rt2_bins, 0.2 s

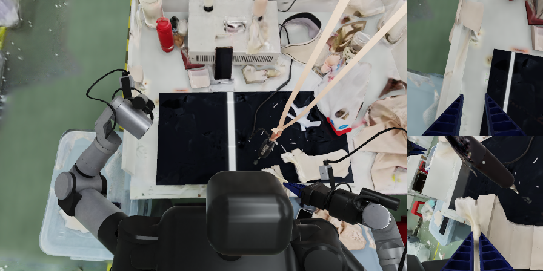R 183 -222 212, 48 71 -51, 28 -68 -68, 9. L 469 289 216, 53 11 -84, 21 -98 0, 31. Camera 44 53 1224, 29 0 -96, -1 -100 0

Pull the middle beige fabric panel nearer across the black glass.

0 127 156 119 145 130 124 255 128 128 128 128 128 128 176
